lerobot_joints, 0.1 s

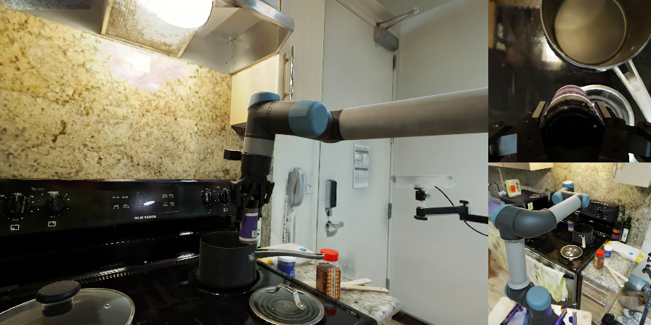R joints -172 -82 83 -99 -91 2, 560 207 279, 14 1 -99, 9 -100 0, 43. Camera 61 598 400, 80 -59 2, -59 -80 4
{"j1.pos": -172.4, "j2.pos": -82.2, "j3.pos": 82.9, "j4.pos": -98.5, "j5.pos": -90.6, "j6.pos": 2.4, "grip.pos": 51}

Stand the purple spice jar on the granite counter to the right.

{"j1.pos": -173.4, "j2.pos": -83.6, "j3.pos": 83.0, "j4.pos": -97.6, "j5.pos": -90.3, "j6.pos": 1.5, "grip.pos": 4}
